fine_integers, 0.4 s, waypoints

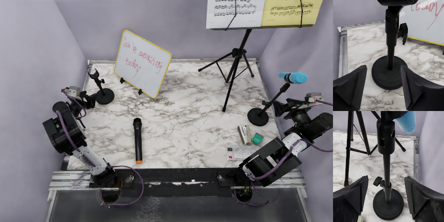R 291 -484 232, 98 17 -2, 17 -99 -1, 59. L 414 444 133, 96 -28 -1, -28 -96 1, 55. Camera -165 35 949, 50 0 -87, -1 -100 -1
29054,-48427,23152,-21492,-1811,-21092,5921,41360,44405,13300,20727,-2883,20539,5477

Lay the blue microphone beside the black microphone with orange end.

29209,-48381,22950,-21528,-1708,-21067,5992,38522,44499,16101,20583,-3150,20226,5498
